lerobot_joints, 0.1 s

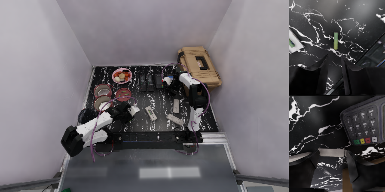R joints 9 118 90 -54 -11 -53, 396 -241 34, 9 18 -98, 89 -46 0, 61. L joints -44 58 34 -43 6 15, 131 169 49, 21 -34 -92, -85 -52 -1, 28. Camera -179 32 952, 50 0 -86, -1 -100 0
{"right_j1.pos": 9.0, "right_j2.pos": 118.2, "right_j3.pos": 90.1, "right_j4.pos": -54.5, "right_j5.pos": -10.6, "right_j6.pos": -52.6, "right_grip.pos": 66, "left_j1.pos": -43.6, "left_j2.pos": 58.3, "left_j3.pos": 33.7, "left_j4.pos": -43.2, "left_j5.pos": 5.9, "left_j6.pos": 14.6, "left_grip.pos": 30}

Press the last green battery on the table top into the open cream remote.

{"right_j1.pos": 9.0, "right_j2.pos": 118.2, "right_j3.pos": 90.1, "right_j4.pos": -54.5, "right_j5.pos": -10.6, "right_j6.pos": -52.6, "right_grip.pos": 60, "left_j1.pos": -43.6, "left_j2.pos": 59.5, "left_j3.pos": 31.8, "left_j4.pos": -37.9, "left_j5.pos": 7.6, "left_j6.pos": 16.0, "left_grip.pos": 30}
